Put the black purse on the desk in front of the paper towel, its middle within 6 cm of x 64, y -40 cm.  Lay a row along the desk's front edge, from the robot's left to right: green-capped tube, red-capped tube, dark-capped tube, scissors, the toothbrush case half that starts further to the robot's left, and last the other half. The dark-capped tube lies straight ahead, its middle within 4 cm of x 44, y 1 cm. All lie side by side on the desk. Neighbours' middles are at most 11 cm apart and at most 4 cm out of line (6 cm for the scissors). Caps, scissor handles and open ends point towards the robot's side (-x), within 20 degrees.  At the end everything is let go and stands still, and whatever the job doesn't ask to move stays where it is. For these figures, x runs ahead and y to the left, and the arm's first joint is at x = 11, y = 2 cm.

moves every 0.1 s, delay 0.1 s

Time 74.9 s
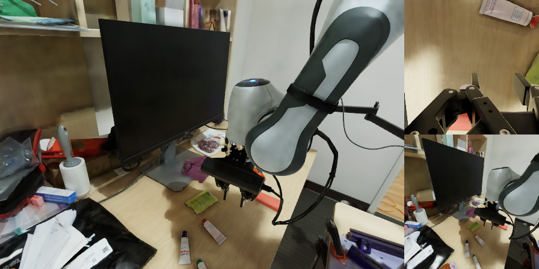C527 R530612361503600508410499544046e582457310

R474502480503445499500
R476504481503445499500
R480506483504445498500
R482507485504445499500
R487506488504447499500
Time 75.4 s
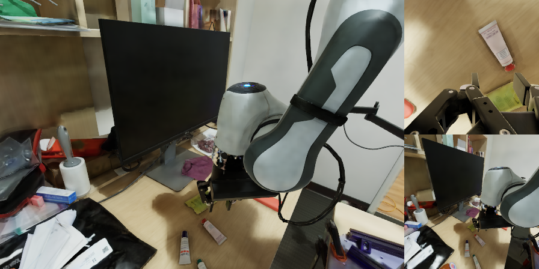C527 R519612353495599511403498476046e580458309

R490506490503450500500
R497504494502466499500
R502503496501480499500
R504502496500491499500
R504502496500495500500
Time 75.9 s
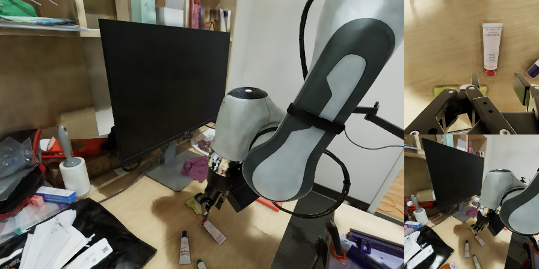C527 R514613352490599511425500434046e577459310

R504502495
R505502496
R505502496
R504501497
R502500498
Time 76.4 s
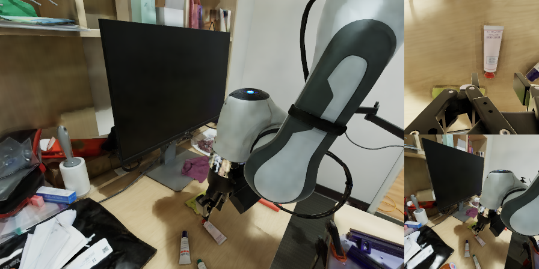C527 R515613351490599510427500431046e577459310

hold
hold
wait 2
R499512500
R499524500500502500500
R498535501
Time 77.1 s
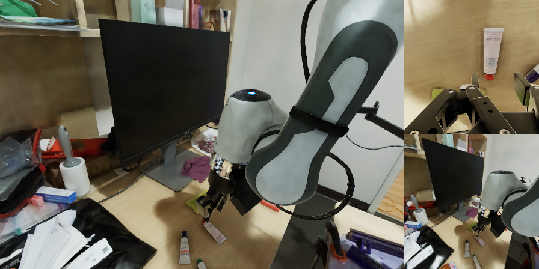C527 R515614350489599510427499431046e576460310

R498543502
R497540504
R494535506
R493524507
R492515507
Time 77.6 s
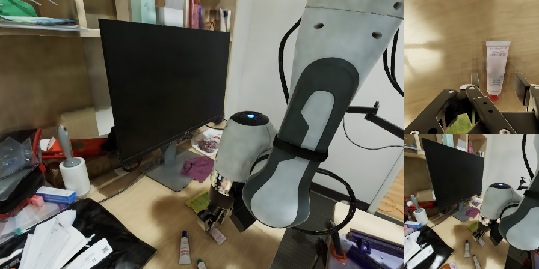C527 R516625350490599510426499432046e567465314

R493508505
R493505504
R494504504
R495504503
R496505503
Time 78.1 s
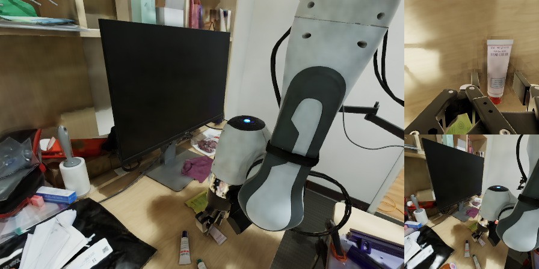C527 R515627350489599510426499432046e564467315

R498505502
R499504501500500499460
R500502500500500499460
R500500500500500500460
R501499499500500500467
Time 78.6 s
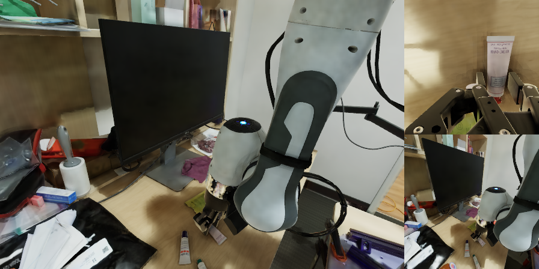C527 R514628351490599511426500432029e562468316

R502500499499500499476
R503500499499500499480
R503500499499500499480
R503500499500500499480
R503500499
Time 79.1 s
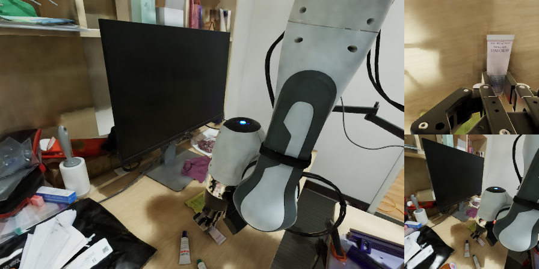C527 R514628351489599511426499432020e562468316

R503500499
R503500499
R503500499
R503500499
R503500499
R503500499
R503500499
R503500499
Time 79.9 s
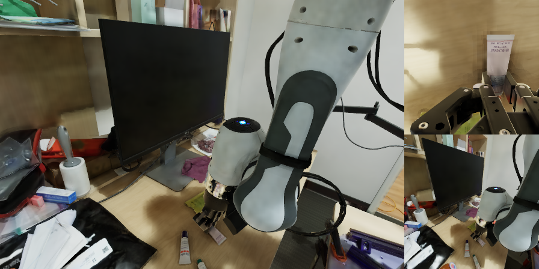C527 R514628351490599511427500432020e563468316

R504489498499496500490
R506478496499492500490
R507474494499476500490
R506470492499462502490
R506471492500453503490
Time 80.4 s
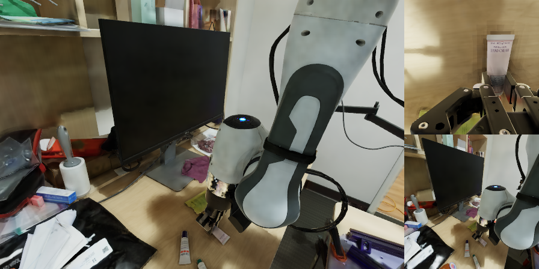C527 R515627349492599508436501423020e566466316

R508473494500449503490
R509476494501447503490
R507479492501445504490
R507481492502445504490
R507483493502445504490
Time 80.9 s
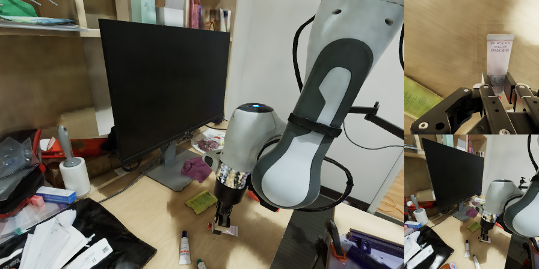C527 R519621345489599497495497400020e579462324

R507485493503445504490
R507486494503445504490
R506489494503445504490
R504490493502446504490
R502492493501446505490
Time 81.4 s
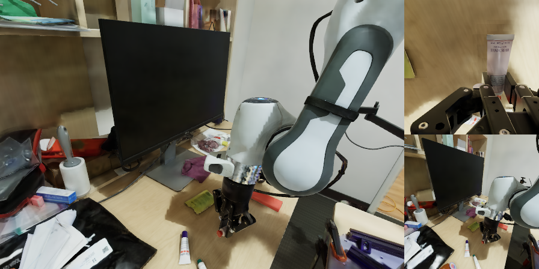C527 R525619340493599489560495420020e589461329

R500494492501446505490
R498495493500446506490
R497496493500446506490
R494496494499446506490
R492496496499446506490
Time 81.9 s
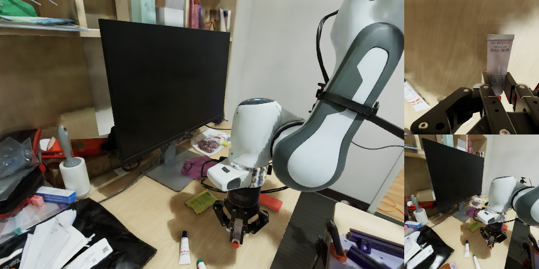C527 R531619335503599485597494478020e594461332

R490497497499446506490
R489498497499447507490
R489500497499447507490
R489502497498447507490
R488507497498450506490e502516526
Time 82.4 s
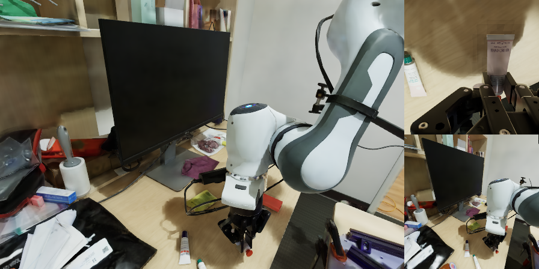C527 R535621332512598487589495545020e596464338

R486512497498453506490
R483516498499468506490
R481518499499482506490
R480513501499492506490
R479506502499497506490
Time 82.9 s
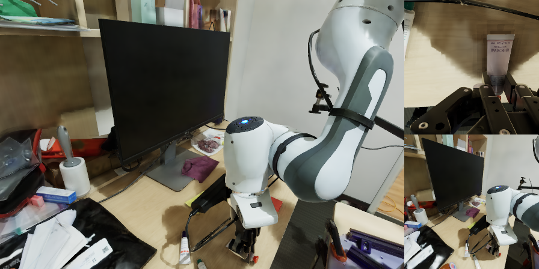C527 R538627330517598492560496580020e595469344

R478501502499499506490
R478499503500499506490
R479498503500499506490
R479498503500499506490
R479499503500499506520
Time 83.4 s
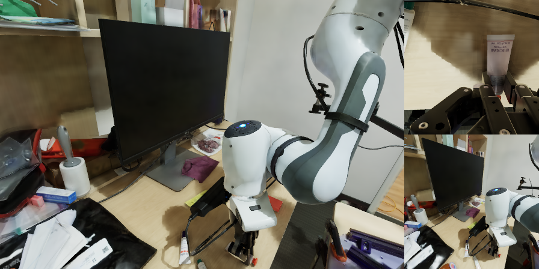C527 R538628330517598492559496581020e593470346

R479499503500499506520
R479499503500499506520
R479499501500500507512
R500500500500500500500
R500500500
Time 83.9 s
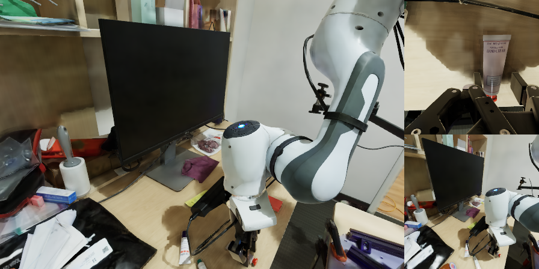C527 R539628331519598493559495581040e594470346

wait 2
R499486500
R499472500
R490457498501503502500
R481446501503505505500
R461447498507514508500
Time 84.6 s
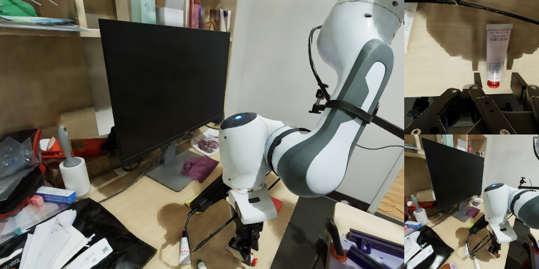C527 R538622328521597488561496579040e597467343

R444452494510522511500
R433469490512528512500
R423482488513531514500
R431496493513529513500
R440505498513526512500
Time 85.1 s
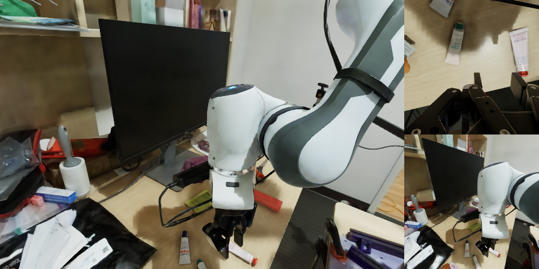C527 R522610322511599491580497559040e596460331

R455502504511517510500
R466497508508510509500
R473492509505506509500
R477491510504504508500
R479491508503502508500
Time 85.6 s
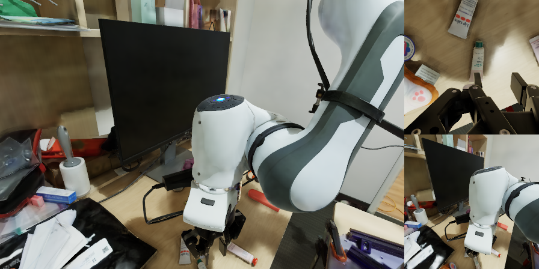C527 R514613321507600498589495545040e586460325

R479491506503502507500
R483492504503501506500
R489495502502501504500
R495497501
hold
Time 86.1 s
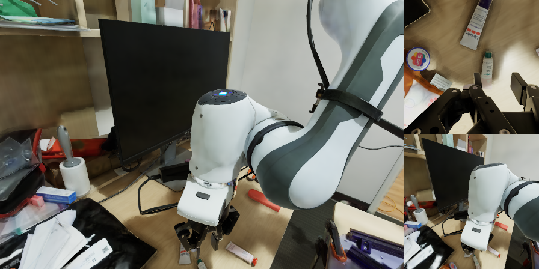C527 R509611323501600500590499543040e586460324

hold
R501501498
R501501498
R501501498
R501501498
R501501499
R501501499
R501501499
R501501499
R502515497
R503529495500501500500
R502542493
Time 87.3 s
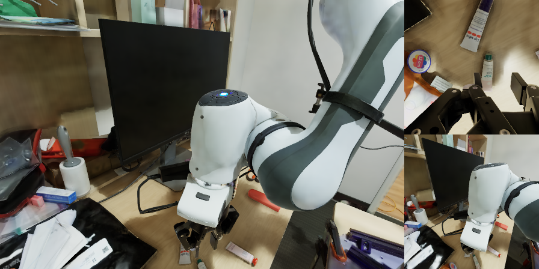C527 R509612323500600502590499543040e584460324

R500549491497502500500
R497544493496502499500
R495538496496502499500
R493526499497502499500
R493516500
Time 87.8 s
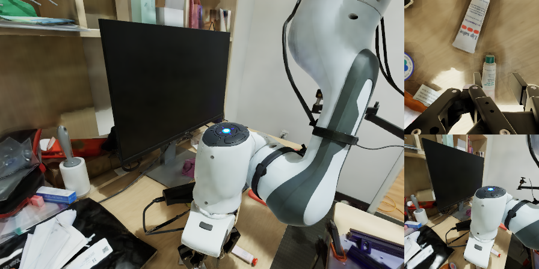C527 R511625321501600502591499542040e575467332

R494509501
R495506501
R496505502
R497504501
R498504500
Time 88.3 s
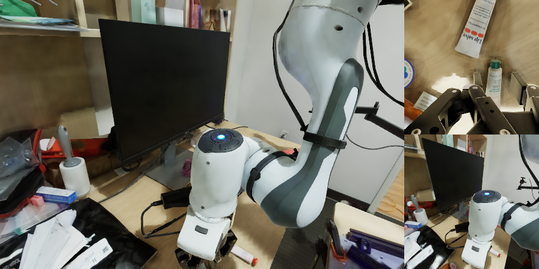C527 R510628321501600501591499541040e573470334

R500503500
R501502500499500500460
R501501500500500500460
R500500500500499500463
R503500501500499500473
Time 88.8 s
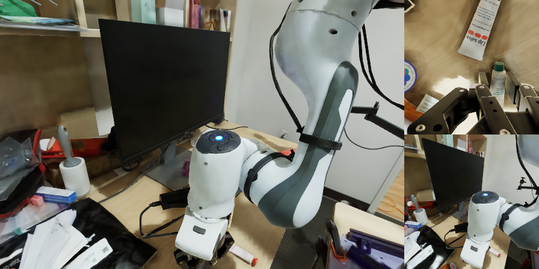C527 R509629321500600500591500541023e572471335

R500500500500500500481
R500500500500500500484
R500500500500500500484
R500500500500500500484
R502488500500503500490
R505476501500506499490
R507471500500522499490
R512469502501535499490
